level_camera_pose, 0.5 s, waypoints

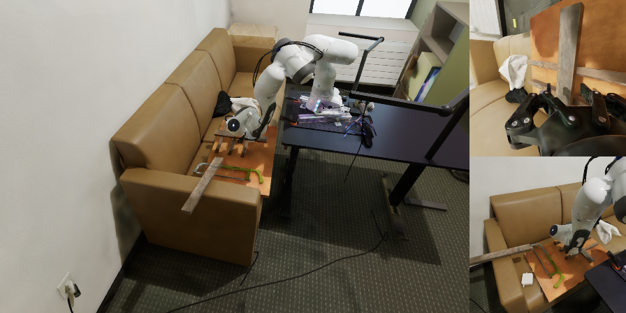R 58 1048 1341, 19 71 68, -14 70 -70, 62. Camera 1197, 0 68 73, 100 0 0
R515762585519571568486570430062

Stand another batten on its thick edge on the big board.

R509772585518543588489590458055
